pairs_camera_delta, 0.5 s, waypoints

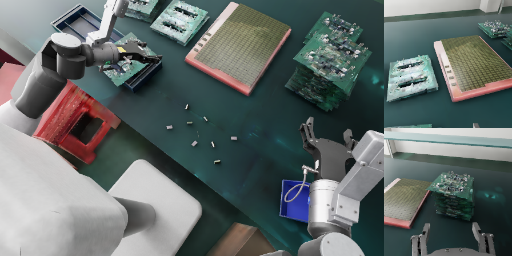R 292 3 456, 36 -72 59, 93 35 -15, 70. L -135 -250 691, 60 -31 74, 69 67 -28, 70. Camera 701, 0 -37 -93

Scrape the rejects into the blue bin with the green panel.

R: position x=+9 y=+32 z=+39 rotation rx=-1.6 ry=+9.7 rz=-3.4 grip=-42 | L: position x=+18 y=-24 z=+15 rotation rx=-1.0 ry=-2.9 rz=+10.3 grip=-24
